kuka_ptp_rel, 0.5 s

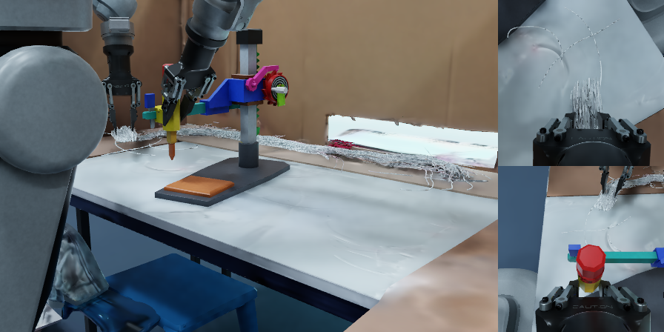R joints 33 56 -99 116 71 -21 -1, 312 56 130, 4 55 -83, 100 -4 2, 30. L joints -40 -32 109 -89 -15 -10 49, 390 330 68, -11 -19 -98, -88 48 0, 35. Camera -270 -672 272, 71 66 -24, 68 -73 1

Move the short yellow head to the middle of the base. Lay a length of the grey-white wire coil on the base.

R: PTP_REL {A1 7.33, A2 -2.61, A3 -7.02, A4 -6.60, A5 -14.86, A6 12.54, A7 -22.36}
R: GRIP(0.0)
L: PTP_REL {A1 4.64, A2 -4.10, A3 -6.65, A4 -8.35, A5 -3.00, A6 14.79, A7 -1.44}
L: GRIP(0.0)
